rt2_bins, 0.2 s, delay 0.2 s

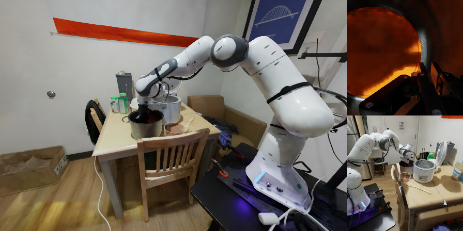R 638 296 72, -14 25 -96, -48 83 29, 14. Camera 16 574 481, 67 -61 -42, -65 -76 5

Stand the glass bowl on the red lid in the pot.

0 128 128 138 128 128 128 213
